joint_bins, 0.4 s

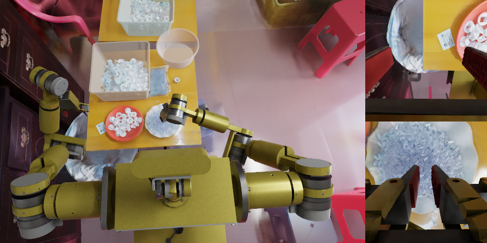R joints -64 114 -158 79 12 -97 -134, 403 35 71, 14 19 -97, 48 -87 -10, 16. L joints -121 -83 107 -116 -25 144 -32, 402 446 182, -3 2 -100, 2 -100 -2, 83. Camera -41 -17 1286, 33 -2 -94, -6 -100 0

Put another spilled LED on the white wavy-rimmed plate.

131 129 129 120 123 134 129 55 128 128 128 128 128 128 128 255
